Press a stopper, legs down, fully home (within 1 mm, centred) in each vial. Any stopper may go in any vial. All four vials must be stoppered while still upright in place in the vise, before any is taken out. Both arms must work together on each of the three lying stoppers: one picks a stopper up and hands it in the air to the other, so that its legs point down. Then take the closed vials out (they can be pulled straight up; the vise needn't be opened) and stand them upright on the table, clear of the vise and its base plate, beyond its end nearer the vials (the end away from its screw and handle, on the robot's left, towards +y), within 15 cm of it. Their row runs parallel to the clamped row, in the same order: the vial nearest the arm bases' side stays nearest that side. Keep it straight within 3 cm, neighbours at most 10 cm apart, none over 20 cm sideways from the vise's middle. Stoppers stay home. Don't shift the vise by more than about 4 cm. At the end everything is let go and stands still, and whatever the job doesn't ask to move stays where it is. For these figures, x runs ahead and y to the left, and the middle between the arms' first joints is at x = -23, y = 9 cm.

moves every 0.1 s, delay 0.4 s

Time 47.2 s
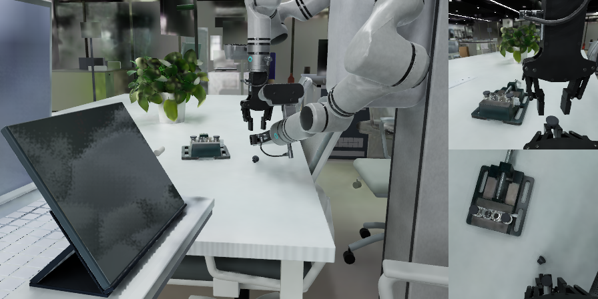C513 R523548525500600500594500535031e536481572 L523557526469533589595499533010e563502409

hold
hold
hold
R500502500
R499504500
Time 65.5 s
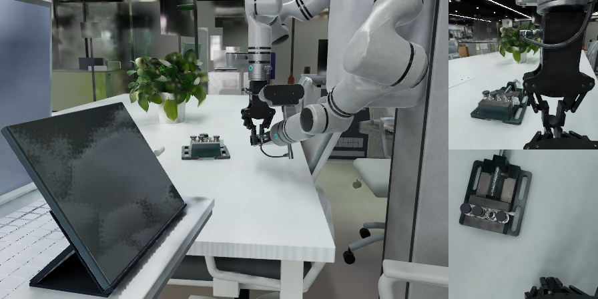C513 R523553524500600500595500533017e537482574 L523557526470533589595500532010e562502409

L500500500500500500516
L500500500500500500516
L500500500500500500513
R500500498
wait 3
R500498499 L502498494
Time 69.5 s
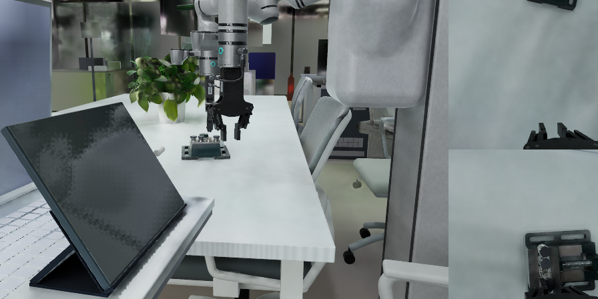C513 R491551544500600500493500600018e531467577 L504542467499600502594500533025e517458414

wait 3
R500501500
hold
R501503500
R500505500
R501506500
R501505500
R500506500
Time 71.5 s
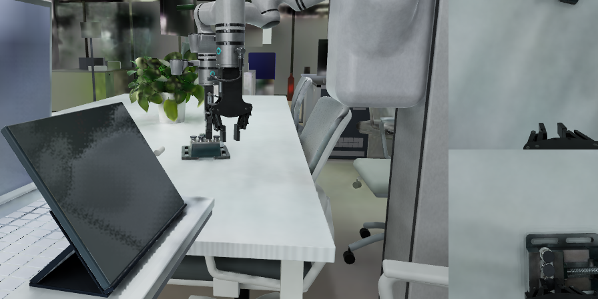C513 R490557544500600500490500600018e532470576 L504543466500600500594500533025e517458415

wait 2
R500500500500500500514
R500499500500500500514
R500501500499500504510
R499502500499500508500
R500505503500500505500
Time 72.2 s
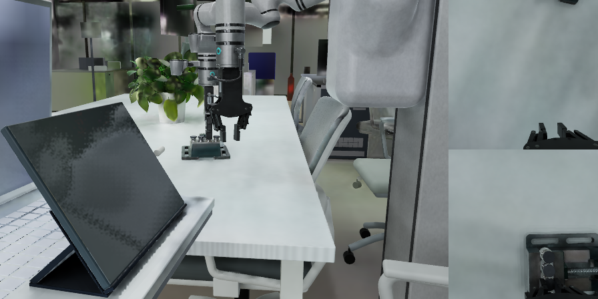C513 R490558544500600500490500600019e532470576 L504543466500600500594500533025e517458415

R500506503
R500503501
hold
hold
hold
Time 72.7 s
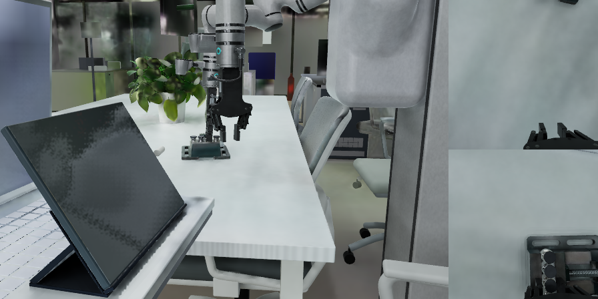C513 R490559544493600499490500600030e534471580 L504543466500600500594500533025e517458415

R500500500500500500492
R500500500500500500492
R500500500500500500484
R500500500500500500485
R500500500500500501488
R500499500500500500489
R500495500500500500493
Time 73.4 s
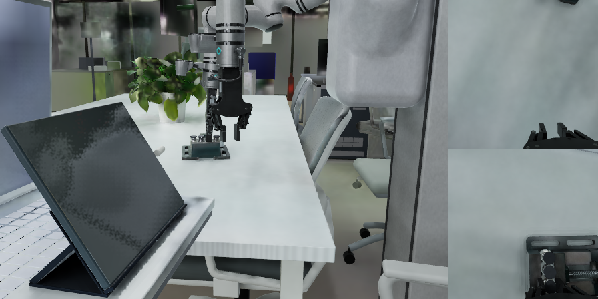C513 R490559544493600500490500600022e534472580 L504543466500600500594500533025e517458415

R500491500500500500493
R501483499500500500493
R501478497
R502484482
R504491469
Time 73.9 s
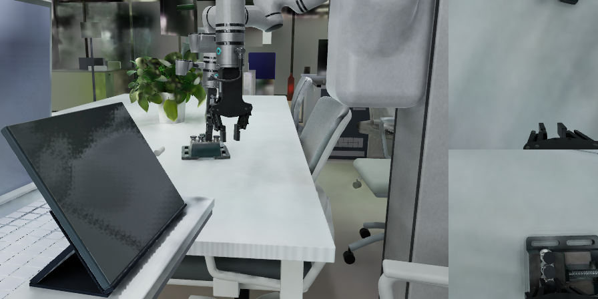C513 R490558544493600500490500600018e534471580 L504543466500600500594500533025e517458415

R504496473
R504498475
R504499470
R504500473
R503511483
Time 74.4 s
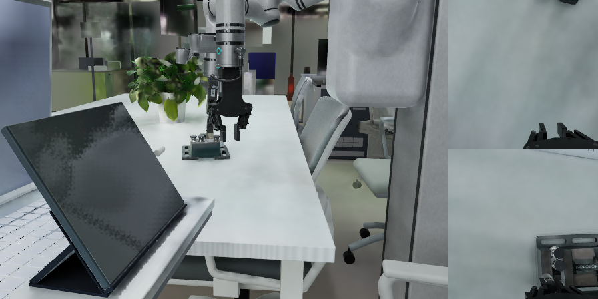C513 R491552536493600499491500600018e532469577 L504543466500600500594500533025e517458415

R501520489
R502519488
R501516494
R500514498
R501513500
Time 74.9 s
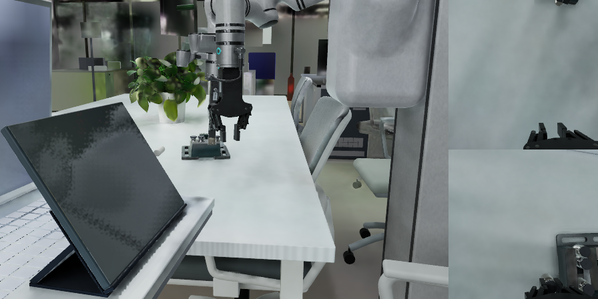C513 R493554526493600500491500600018e529470569 L504543466500600500594500533025e517458415

R501511499
R500509500
R500507500
R500507500
R500508500
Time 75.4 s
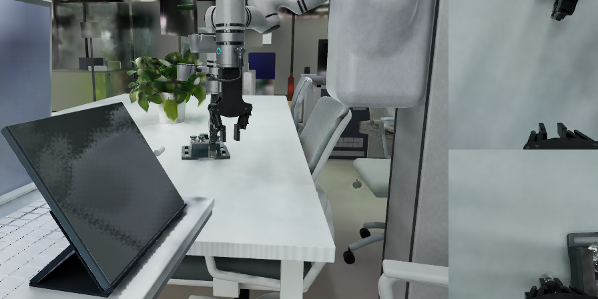C513 R494562523493600499491500600018e530474566 L504543466500600500594500533025e517458415

R500507500
R500503500
hold
hold
hold
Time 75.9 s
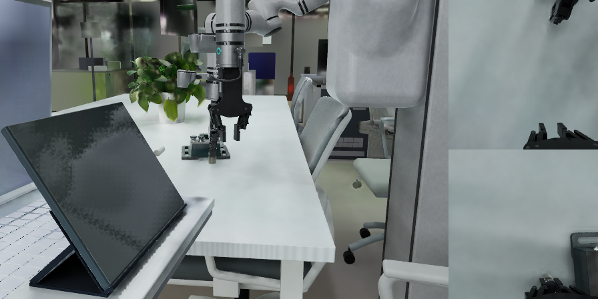C513 R493566523493600499491500600018e531476565 L504543466500600500594500533025e517458415

R500501500500500500514
R500501500500500500514
R500501499500500500510
hold
hold
hold
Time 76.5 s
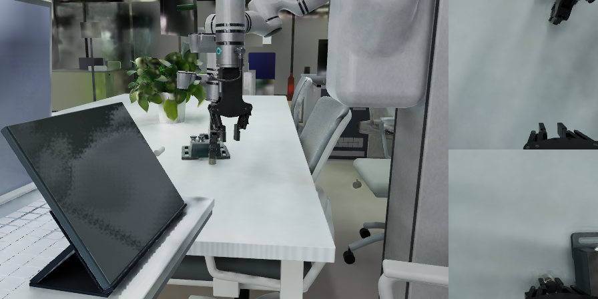C513 R493566523493600500491500600025e531476565 L504543466500600500594500533025e517458415

hold
R500490500
R500480500
R499469503
R500463507
R500475521
R501490532
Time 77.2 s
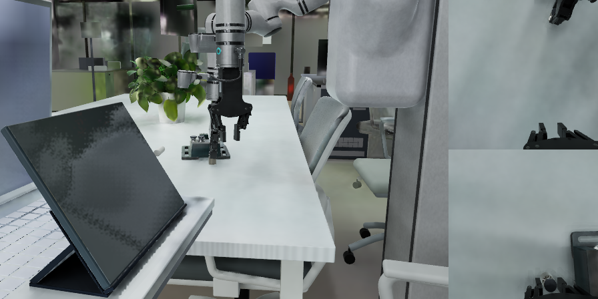C513 R494564523493600500491500600031e531475566 L504543466500600500594500533025e517458415

R503498528
R503499524
R503499523
R502500525
R502499515
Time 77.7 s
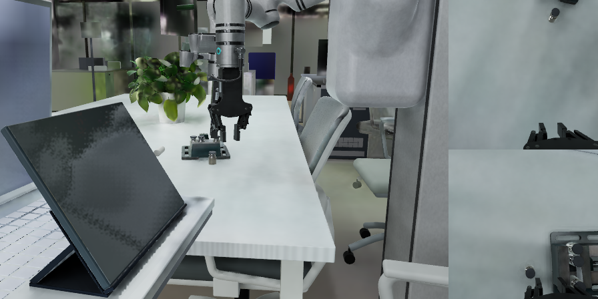C513 R494553532493600500490499600031e531470574 L504543466500600500594500533025e517458415

R501504509
R501508505
R501509505
R501508505
R500507504
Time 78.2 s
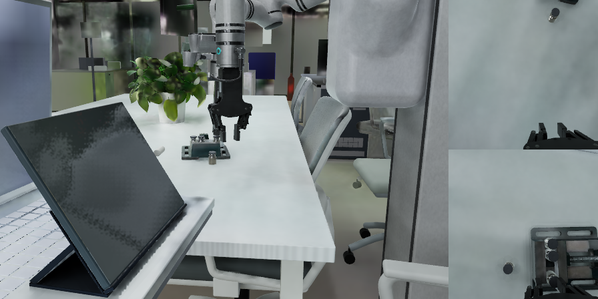C513 R495554541493600500490499600031e535470582 L504543466500600500594500533025e517458415

R501507504
R501507503e505508501
R501507503e505508501
R501504501
hold
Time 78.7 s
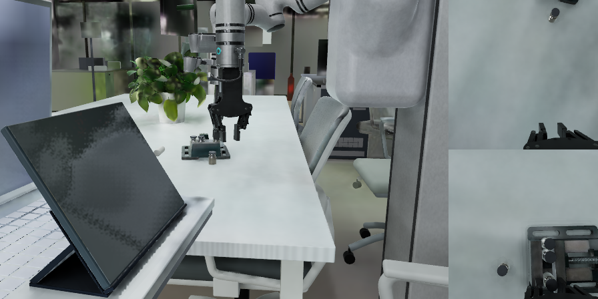C513 R495557544493600500491500600031e536472583 L504543466500600500594500533025e517458415

hold
hold
R500500500500500500492
R500500500500500500492
R500500500500500500484
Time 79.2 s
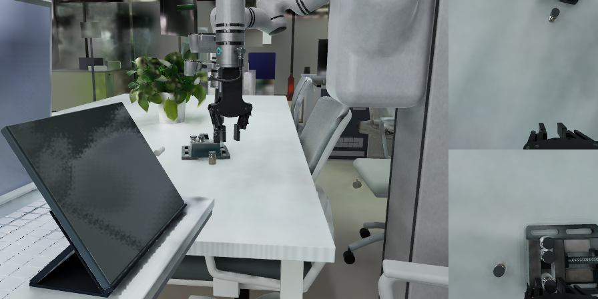C513 R496559545493600500490500600031e537474583 L504543466500600500594500533025e517458415

R500500500500500500485
R500500500500500500488
R500499500500500500489
R500495500500500500493
R500491500500500500493
R501483499500500500493
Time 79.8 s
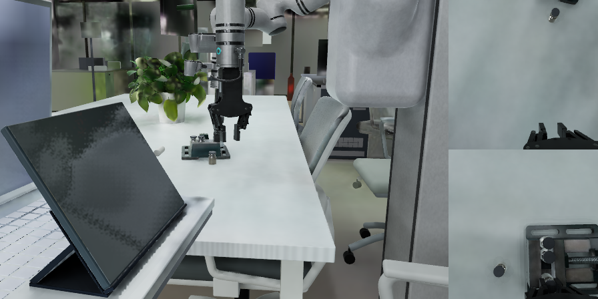C513 R496559545493600500490500600018e537474583 L504543466500600500594500533025e517458415

R501478497
R503483483
R507491470
R507497474
R507499475
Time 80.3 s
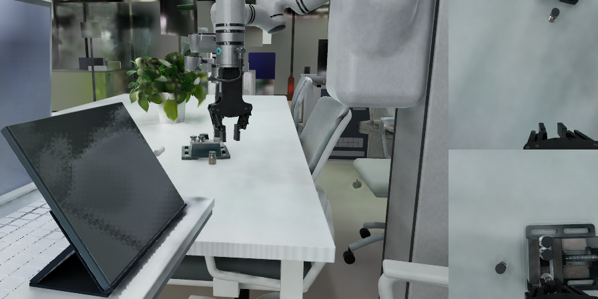C513 R496555544493600500491500600018e536473583 L504543466500600500594500533025e517458415

R508500471
R508500473
R505511483
R503520489
R504519489
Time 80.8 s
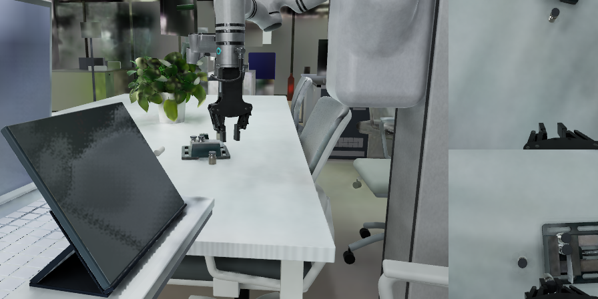C513 R499552532493600500492500600018e533472577 L504543466500600500594500533025e517458415

R503516495
R501515499
R501514501
R501511500
R501509500
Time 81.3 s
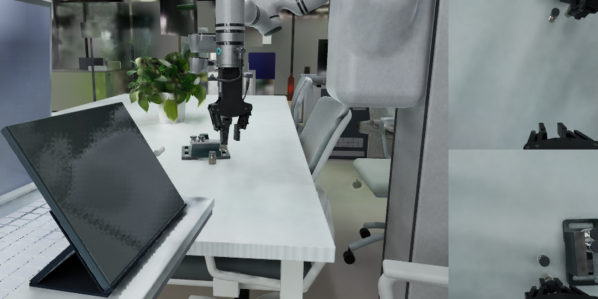C513 R501558524493600499491500600018e532475571 L504543466500600500594500533025e517458415

R500508500
R501508500
R501508500e504508499
R501507501e504507499
R501504500
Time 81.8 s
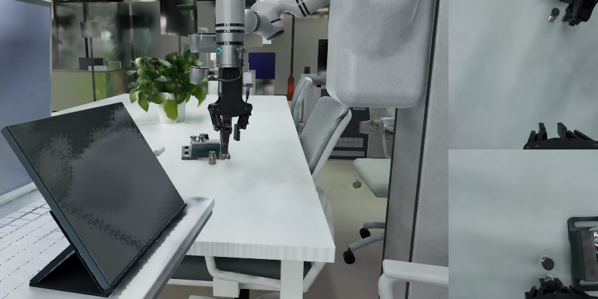C513 R501563524493600499491500600018e533478570 L504543466500600500594500533025e517458415

hold
hold
hold
R501501501500499500514
R501501500500499500514
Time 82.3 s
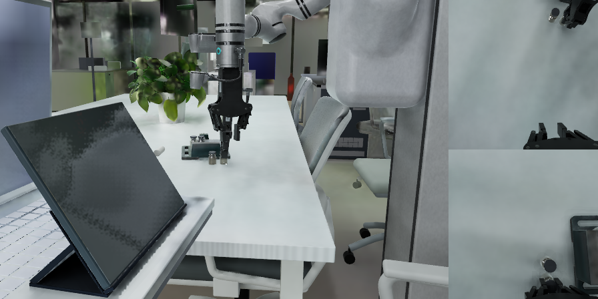C513 R501566524493600499491500600018e535480569 L504543466500600500594500533025e517458415

R501501501500500500510
hold
hold
hold
hold
R500488500
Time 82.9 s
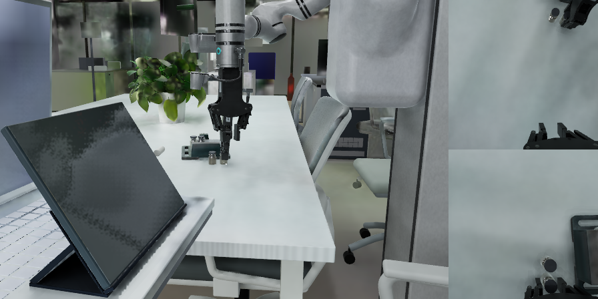C513 R501566524493600499490500600031e534480569 L504543466500600500594500533025e517458415

R500477500
R495468504
R492463509
R483476519
R478492525
R482499523
R483499520
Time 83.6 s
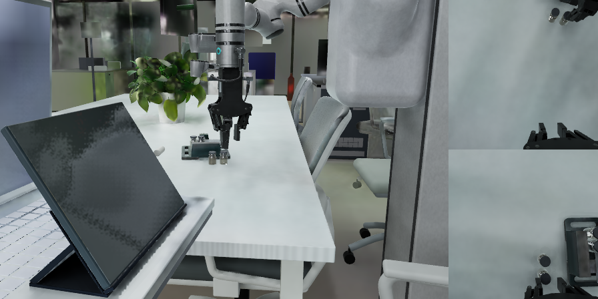C513 R501557525493600499490500600031e533477571 L504543466500600500594500533025e517458415

R483499519
R484499519
R489499511
R493504507
R495508504
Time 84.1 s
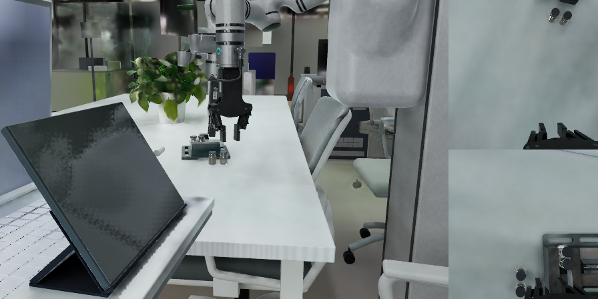C513 R491553536493600500489500599031e532472575 L504543466500600500594500533025e517458415

R496509503
R498508503
R498507502
R498507502
R498507502
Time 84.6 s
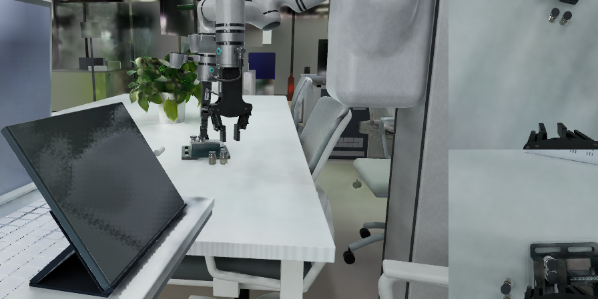C513 R486555542493600499490500600031e532471576 L504543466500600500594500533025e517458415

R498507503
R499505502
R501502500
hold
hold
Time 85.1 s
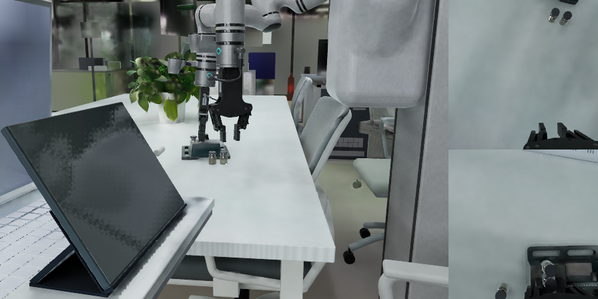C513 R485558543493600499490500600031e533472576 L504543466500600500594500533025e517458415

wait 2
R500501499500500500492
R500501499500500500492
R500500500500500500484
R500500500500500500485
R500499500500500500488
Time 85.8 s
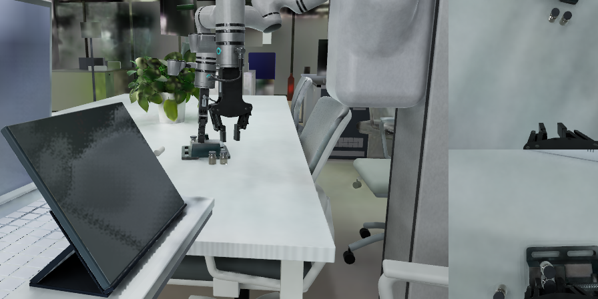C513 R485559544493600499490500600030e533473576 L504543466500600500594500533025e517458415

R500499500500500500488
R500495500500500500493
R500491500500500500493
R500483499500500500492
R500478497
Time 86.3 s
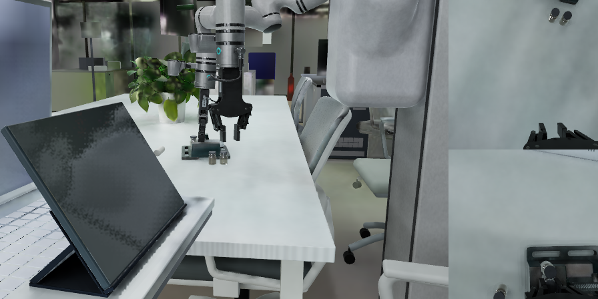C513 R485559543493600499490500600018e533472576 L504543466500600500594500533025e517458415

R499483482
R500491468
R501496473
R501498474
R502500470
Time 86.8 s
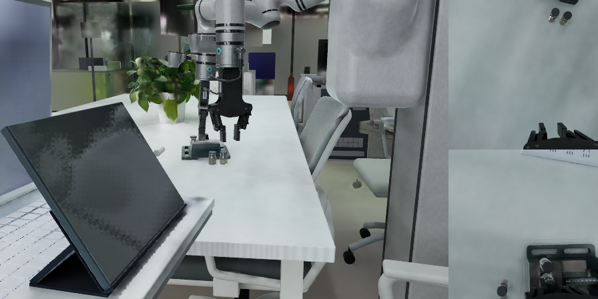C513 R485553542493600500491500600018e532470576 L504543466500600500594500533025e517458415

R502500472
R501511483
R500520489
R502519488
R500516493
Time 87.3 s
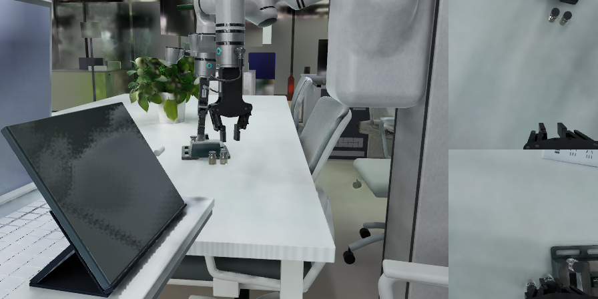C513 R486551528493600499491500600018e528469566 L504543466500600500594500533025e517458415

R499514497
R500512499
R501510499
R501509500
R501508500
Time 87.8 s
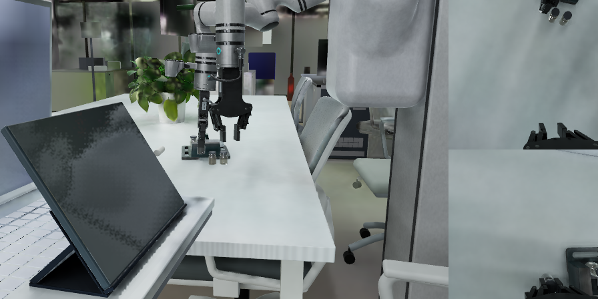C513 R486560523493600499490500600018e529473561 L504543466500600500594500533025e517458415

R500508500
R500508500
R500507500
R501504500
hold
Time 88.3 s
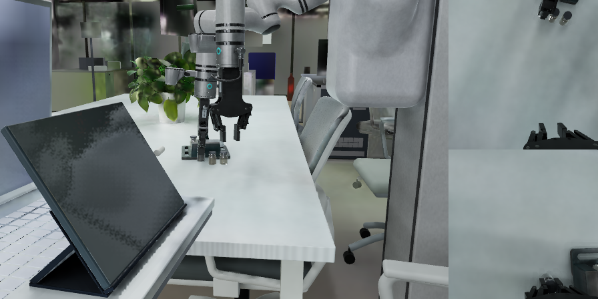C513 R486564523493600499490500600018e530475560 L504543466500600500594500533025e517458415

hold
hold
R501501500500500500514
R500501500500500500514
R500500500500500500510
hold
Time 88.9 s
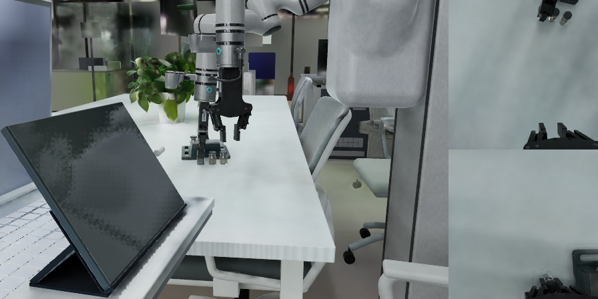C513 R486566523493600499490500600018e530476559 L504543466500600500594500533025e517458415

hold
hold
hold
R500490500
R500480500
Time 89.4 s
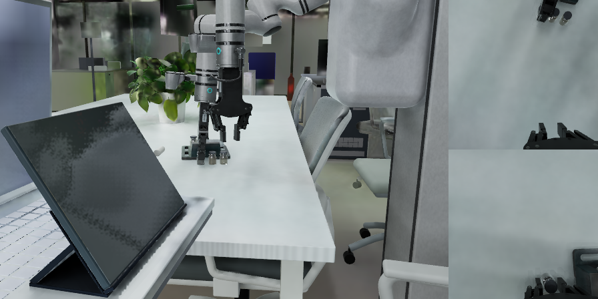C513 R486566523493600499490500600031e530475559 L504543466500600500594500533025e517458415

R498469503
R497464506
R492476520
R489490531
R493498526
R494499522
R494500521
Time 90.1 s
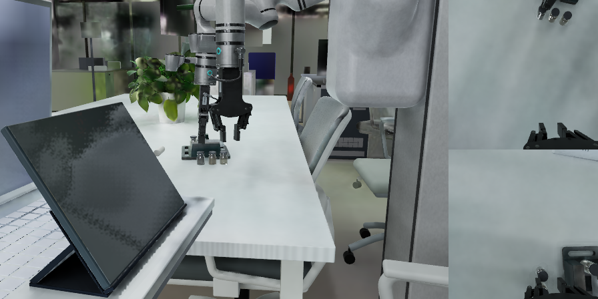C513 R486555525493600499490500599031e528471563 L504543466500600500594500533025e517458415

R493500524
R495500515
R497505509
R498509505
R499510505
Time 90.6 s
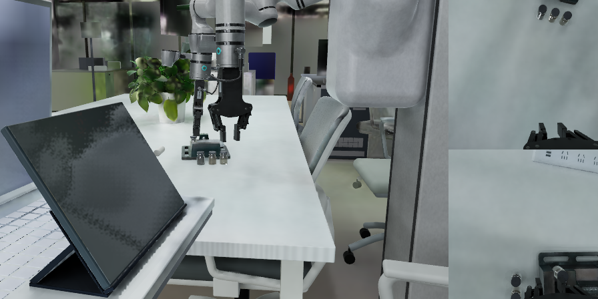C513 R482553537492600500489499599031e529469570 L504543466500600500594500533025e517458415

R500509503
R500508503
R500508503
R500508504
R500508504
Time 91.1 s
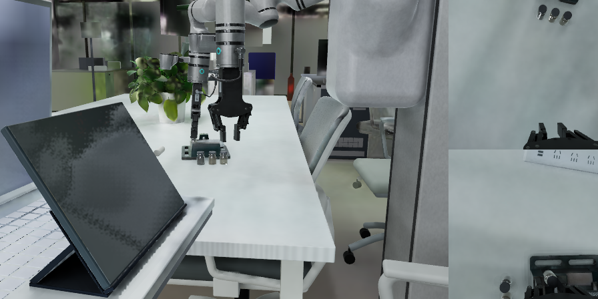C513 R480556541492600499490500600031e530470571 L504543466500600500594500533025e517458415

R500505502
R501502501
hold
hold
R500501500500500499492
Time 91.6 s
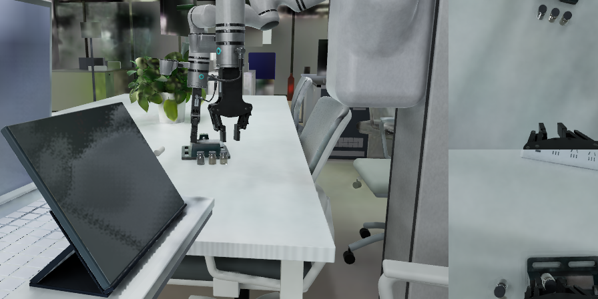C513 R480559543492600499490500600031e530471571 L504543466500600500594500533025e517458415

R500501500500500499492
R500499498500500500484
R500499499500500500485
R500500501500500500488
R500499500500500500488
R500495501500500500492
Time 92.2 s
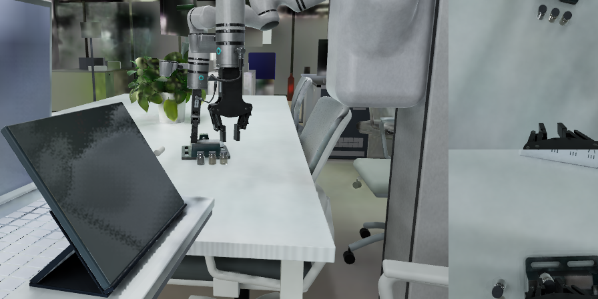C513 R480560543493600499490500600022e530471571 L504543466500600500594500533025e517458415

R500491501500500500492
R500485500500500500492
R499481499
R498484486
R498489474
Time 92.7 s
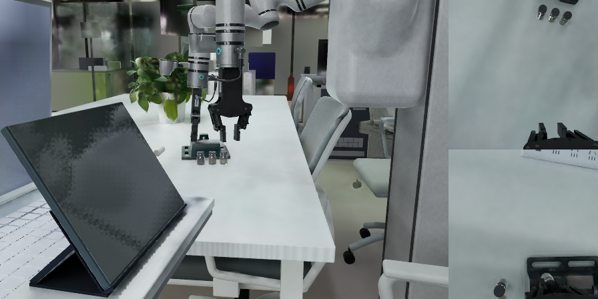C513 R480559543493600499490500600018e530471571 L504543466500600500594500533025e517458415

R498495465
R498498464
R499502464
R498504465
R499514478
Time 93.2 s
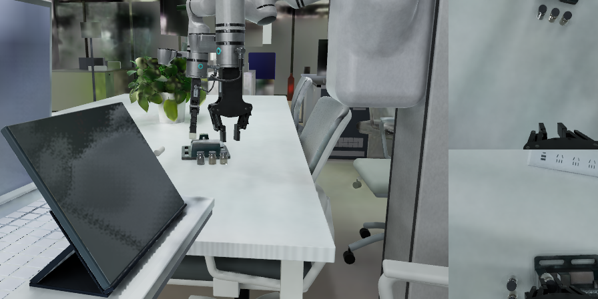C513 R480552537493600499491500600018e528468568 L504543466500600500594500533025e517458415

R500520489
R501521498
R500512499
R500510500
R500511500
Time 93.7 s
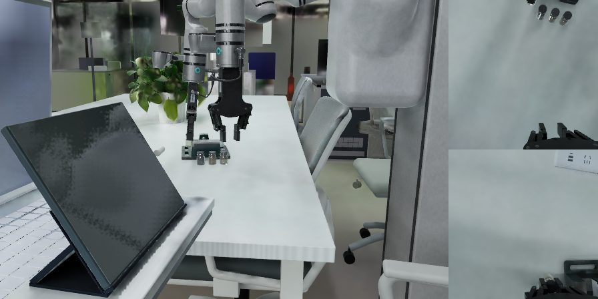C513 R479555522493600499490501600018e526468555 L504543466500600500594500533025e517458415

R500511500
R500510501
R500509500
R501508499
R500508500
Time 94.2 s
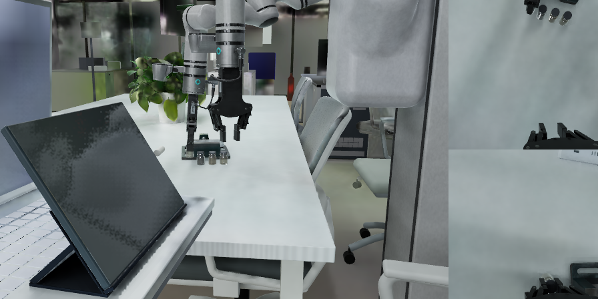C513 R479562522493600499490500600018e527470552 L504543466500600500594500533025e517458415

R500507501
R500504500
hold
hold
hold
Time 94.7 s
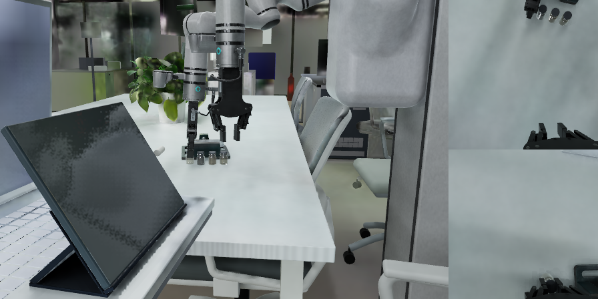C513 R479566522493600499490500600018e528472550 L504543466500600500594500533025e517458415

R500501500500500500514
R500501500500500500514
R500501500500500500510
hold
hold
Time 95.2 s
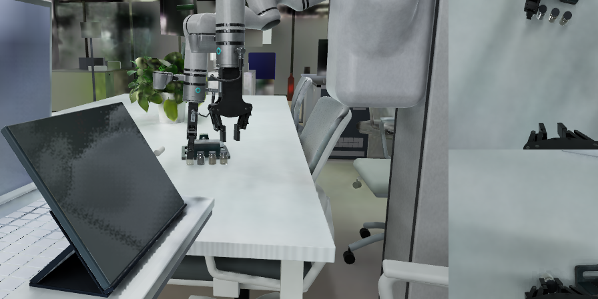C513 R479566522493600499490500600020e528472550 L504543466500600500594500533025e517458415

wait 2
R500493500
R500486500
R501478502
R503475503
R517475504
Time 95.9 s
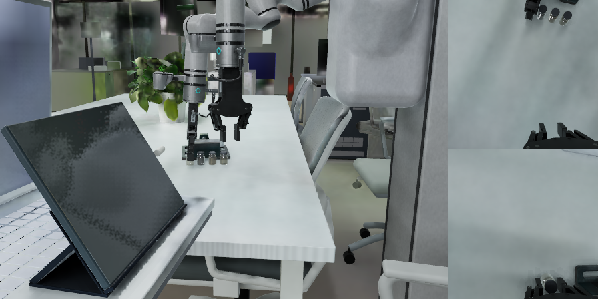C513 R479566521493600499490500600031e528472550 L504543466500600500594500533025e517458415

R531476506
R535482509
R529488510
R525492508
R514496506
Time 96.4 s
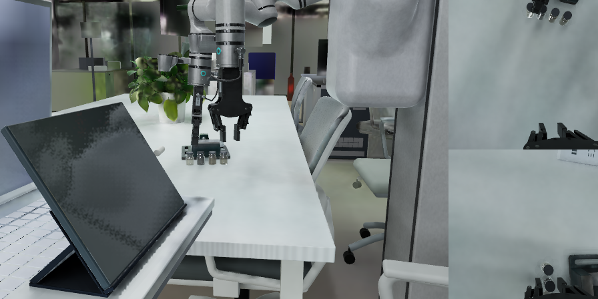C513 R484555520493600498490501600031e527470558 L504543466500600500594500533025e517458415

R511497505
R513496504
R513497504
R510498504
R509498504
